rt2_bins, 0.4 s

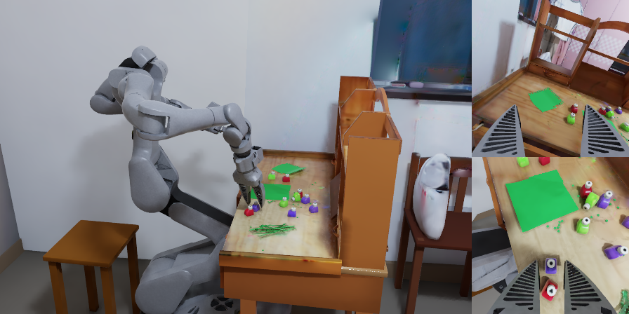R 437 -176 35, 17 33 -93, 90 -43 0, 47. L 361 253 148, 93 -2 -37, 11 -94 31, 119. Camera 518 -1770 795, -9 94 -34, 100 10 0

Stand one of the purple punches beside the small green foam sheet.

0 128 128 119 128 128 126 179 128 128 128 128 128 128 3
